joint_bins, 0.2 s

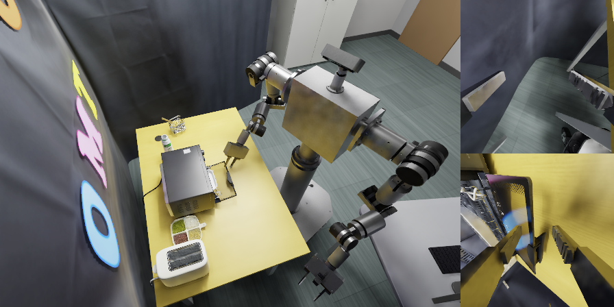R joints 78 -94 57 96 -30 -53 -35, 342 -313 63, 63 8 -77, -75 31 -58, 38. L joints -79 -90 105 -98 23 42 -24, 501 446 72, 74 3 -67, 2 -100 -3, 78. Torso joints 12. Base. Camera 879 358 1283, -39 -48 -79, -77 64 0

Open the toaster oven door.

127 125 122 151 128 96 120 103 128 128 128 128 128 128 128 254 128 128 128 128
